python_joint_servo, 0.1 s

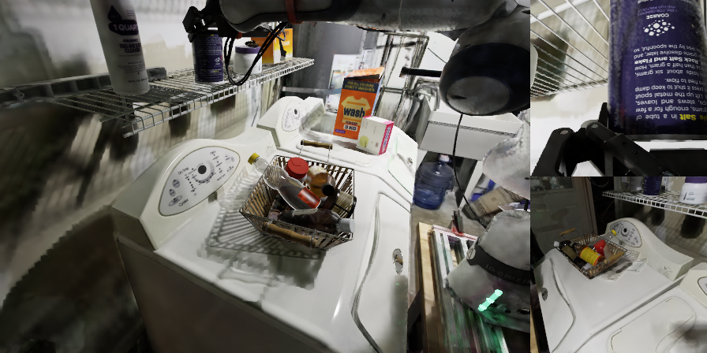R joints -133 -40 112 -72 24 141 15, 846 -33 420, 71 -33 -62, 41 91 -1, 84. Camera 345 629 467, 34 -79 -51, -90 -43 6
arm.servo_j([-2.328, -0.703, 1.950, -1.263, 0.422, 2.461, 0.258])
arm.gripper.move(0.084)

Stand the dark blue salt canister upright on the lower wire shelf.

arm.servo_j([-2.323, -0.704, 1.952, -1.260, 0.423, 2.451, 0.261])
arm.gripper.move(0.044)
